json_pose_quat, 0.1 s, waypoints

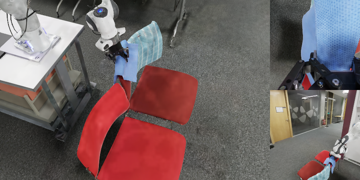R 554 29 784, 23 8 -97, 93 29 24, 60. Camera 938 -782 1705, -21 56 -80, 94 35 0
{"arm": {"position": [0.554, 0.029, 0.784], "rotation": [0.067, 0.586, 0.801, 0.101], "gripper": 0.060}}

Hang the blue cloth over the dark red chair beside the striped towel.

{"arm": {"position": [0.552, 0.027, 0.784], "rotation": [0.082, 0.628, 0.767, 0.103], "gripper": 0.024}}
